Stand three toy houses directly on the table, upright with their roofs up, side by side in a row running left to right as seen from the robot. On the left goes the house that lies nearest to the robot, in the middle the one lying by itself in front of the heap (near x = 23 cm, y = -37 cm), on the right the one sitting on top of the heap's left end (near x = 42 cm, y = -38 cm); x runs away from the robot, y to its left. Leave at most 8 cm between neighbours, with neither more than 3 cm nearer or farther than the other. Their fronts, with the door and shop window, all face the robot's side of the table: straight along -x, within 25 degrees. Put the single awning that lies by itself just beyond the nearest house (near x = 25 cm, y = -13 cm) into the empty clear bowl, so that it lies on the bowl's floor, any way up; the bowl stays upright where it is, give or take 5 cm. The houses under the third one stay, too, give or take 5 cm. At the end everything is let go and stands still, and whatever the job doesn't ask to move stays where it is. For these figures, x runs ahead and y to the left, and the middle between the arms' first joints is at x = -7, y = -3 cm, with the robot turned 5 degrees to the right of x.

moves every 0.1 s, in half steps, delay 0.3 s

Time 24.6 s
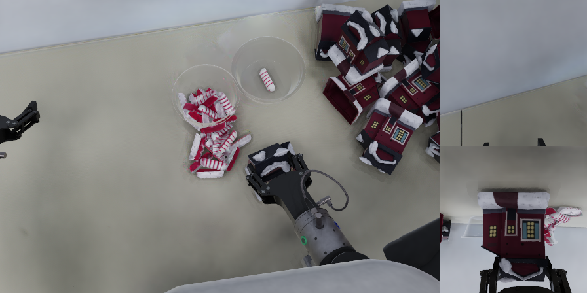C571 R523690310465546581408500460060e614624282 L418669328509556582599501488071e440661203

R502504498
hold
hold
R513488475
R522474450
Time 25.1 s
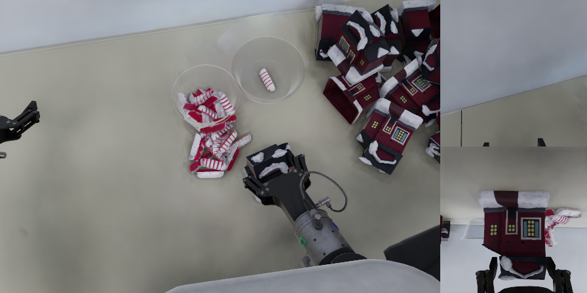C571 R524691310466547581408499461070e617626277 L418669328509556582599501488071e440661203

R521480448
R538488472495498507500e560478441
R562488491496496516500e586442422
R561496499497502510500
R562506508495502507500
R561508512492498513500
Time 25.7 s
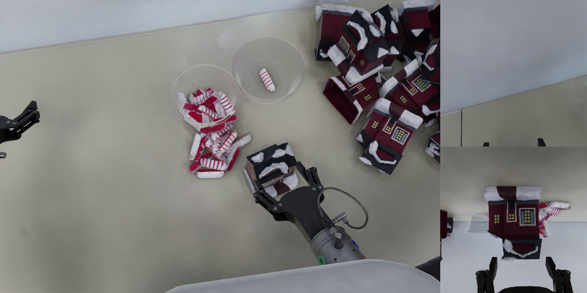C571 R531685302460545580409493459070e625621270 L418669328509556582599501488071e440661203

R565508516495502507500
R562508520491504505500
R566510520485504508500
R573506525485510506500
R569502527484512502500
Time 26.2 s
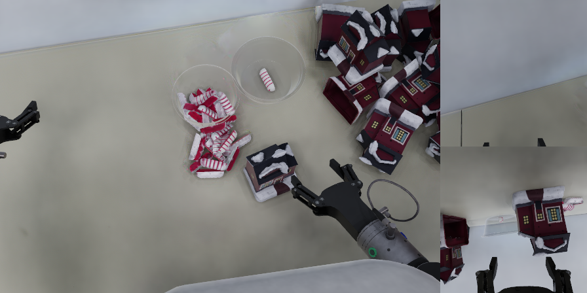C571 R544687304456547576411481459070e637607256 L418669328509556582599501488071e440661203

R556500523480514500500
R550496522480516500500
R540494519480516500500
R540496517478518497500
R532494516476520497500
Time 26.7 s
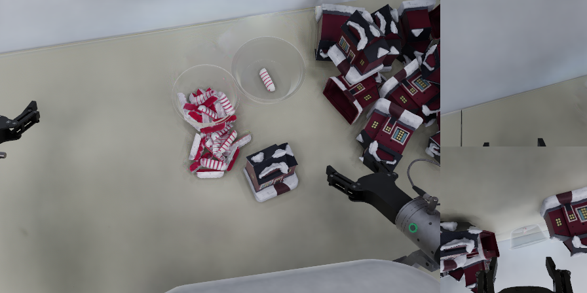C571 R560690308462560570407472474070e641595245 L418669328509556582599501488071e440661203

R530494518476522497500
R524492517478520495500
R522492515477520493500
R518492514476522495500
R512492516478522495500
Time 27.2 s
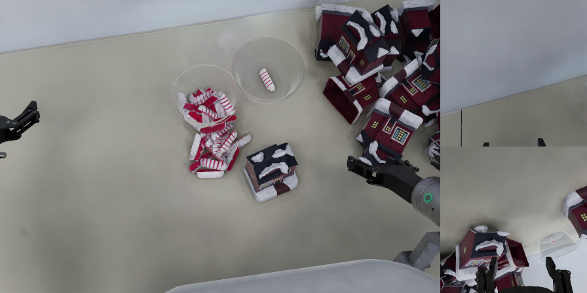C571 R570692310478578559404473499070e642593241 L418669328509556582599501488071e440661203

R514496514477524493500
R510496513477524493500
R508496515477522493500
R506498513477522493500
R500498514488512497500
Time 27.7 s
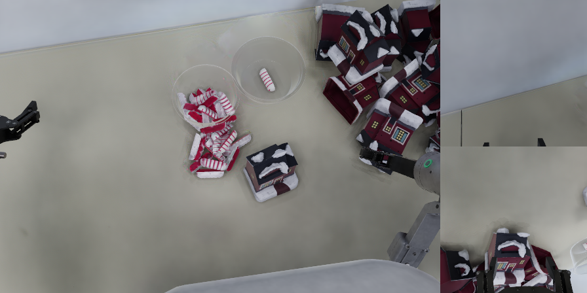C571 R576692311495591540406483528070e641595247 L418669328509556582599501488071e440661203

R499500512488514497500
R506506503478522495500
R501506512482520496500
R499508512485516494500
R495504507492508497500
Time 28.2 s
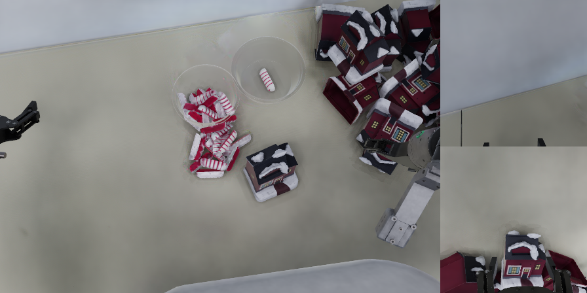C571 R579693311506597522412495547070e638599256 L418669328509556582599501488071e440661203

R495500507e497512506
Re500510498
R499502494
hold
hold
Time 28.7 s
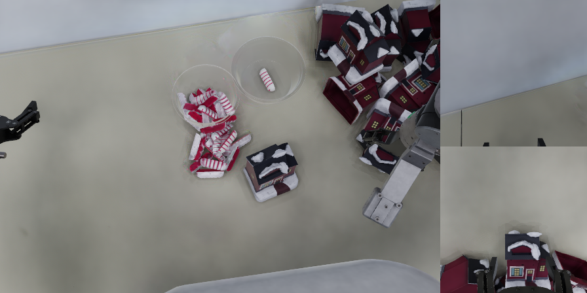C571 R579694313509598516416500554070e635601262 L418669328509556582599501488071e440661203

hold
hold
R496508501
R491518505498502502500
R491524505
R498526504
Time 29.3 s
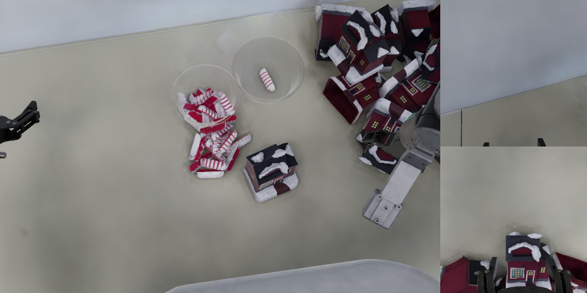C571 R579694313510598515416500554070e635602262 L418669328509556582599501488071e440661203

R501538504
R503550506
R502546502
R502536500
R500522500
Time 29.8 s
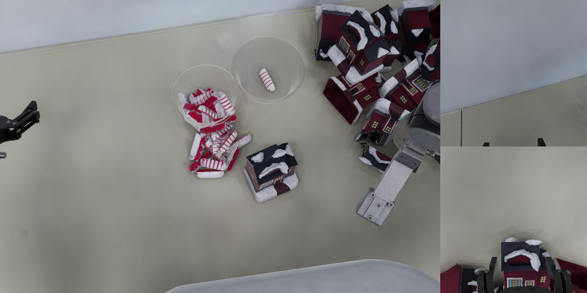C571 R578702315509599515416499554070e634604265 L418669328509556582599501488071e440661203

R500514500
R498508500500500500460
R498504500500500500460
R498502500500500500460
R498502500500500500460
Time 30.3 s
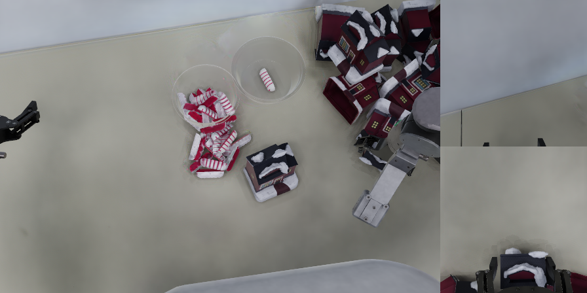C571 R579707315509599514416500555060e633606266 L418669328509556582599501488071e440661203

R498504500500500500460
R494494497500504504490
R493486495497508510490
R489472495494514515490e510478487
R486462500496520520490e512476481
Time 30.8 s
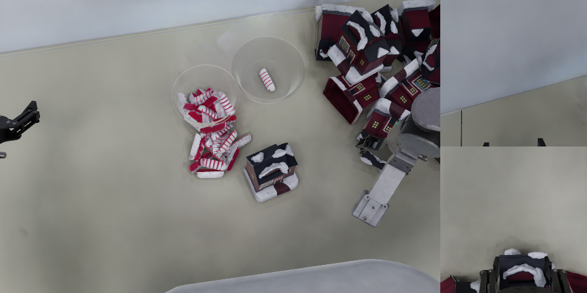C571 R578707315508599514417499556061e633605266 L418669328509556582599501488071e440661203

R485462504498520518490
R486468502498520516490
R492480503499512510490
R499490506
R499496506
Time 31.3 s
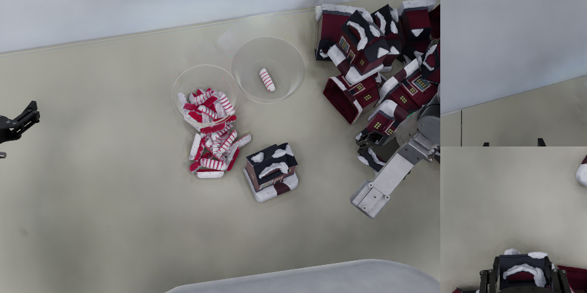C571 R574700312495600507428491568060e635602263 L418669328509556582599501488071e440661203

R499496506
R500496504
hold
hold
hold
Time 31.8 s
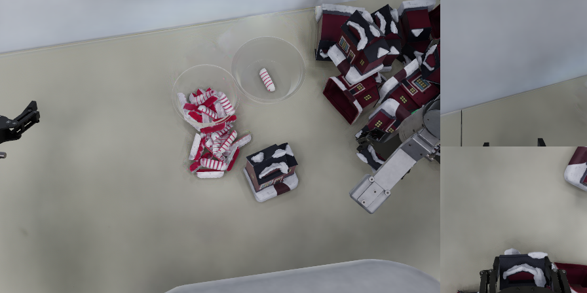C571 R574699313493599508429490569060e636601261 L418669328509556582599501488071e440661203

R489480495497508510490
R475462489491516521490
R478462495491522525490
R484470500489526525490
R488478502489528523490
R487482504491528523490
R490486503491530521490
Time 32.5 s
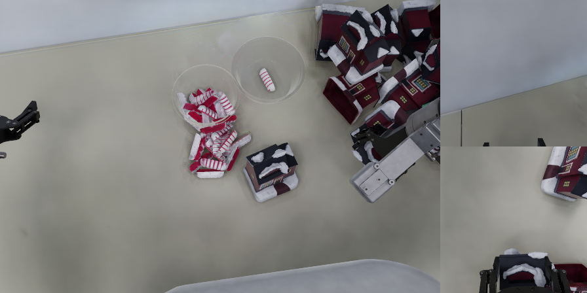C571 R568692310477597502443485580060e638599257 L418669328509556582599501488071e440661203

R492490501491532521490
R490490501493532521490
R490494501496532520490
R488496499498532520490
R488498497498532520490
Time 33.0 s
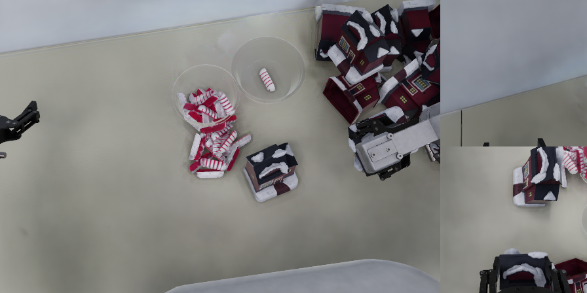C571 R564687312456590505471481594060e640597251 L418669328509556582599501488071e440661203

R491500495498532520490
R489500495500532520490
R489502495502532520490
R489502495502530520490
R489504493502530520490
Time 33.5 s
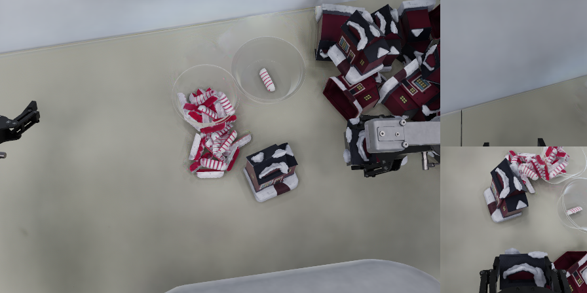C571 R559685314443580521505478597060e641594245 L418669328509556582599501488071e440661203

R489504495503532521490
R489506493503530521490
R487506492505530521490
R487506492505530523490
R485508490505528523490
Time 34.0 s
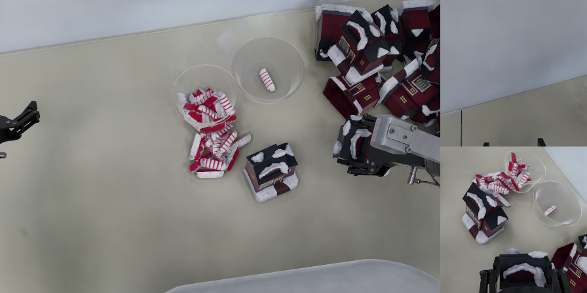C571 R556684315438566543537477590060e642592241 L418669328509556582599501488071e440661203

R485512490505528523490
R483512490505528523490
R483514490505526523490
R483514490507526523490
R485518490507526523490
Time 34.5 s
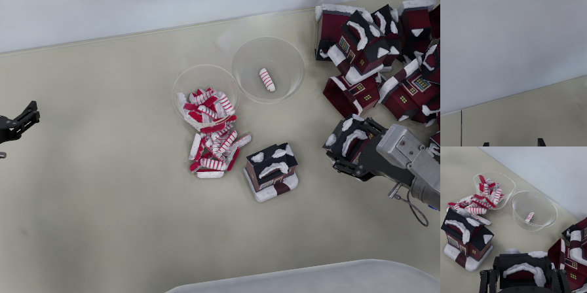C571 R554683317442548566566480572060e641595245 L418669328509556582599501488071e440661203

R483520488507524525490
R485522490509524525490
R487526490509524523490e470582531
R487528488505522521490e472578517
R492528487503520521490
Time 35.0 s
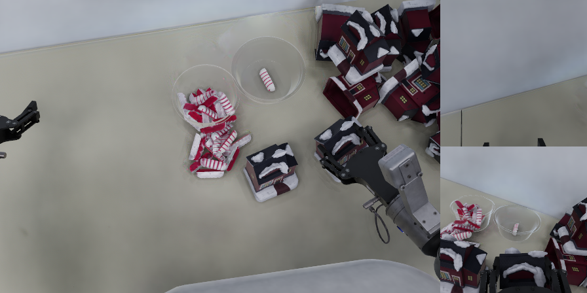C571 R552684318453527584586490551060e637607255 L418669328509556582599501488071e440661203

R491520489502510512490
R493516491
R497514496
R496514498
R496510498
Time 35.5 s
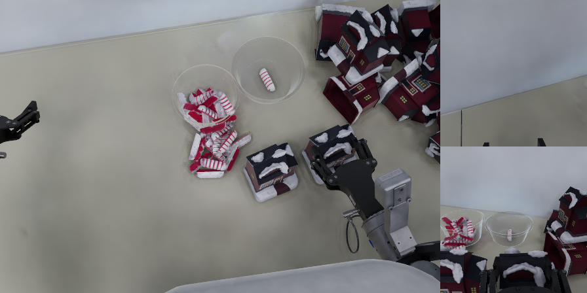C571 R551688317462517591592500538060e631621260 L418669328509556582599501488071e440661203

R498506498500500500514e504508486
R498504498500500500511e504506482
R501506494498500500509
R503506494
R500504496
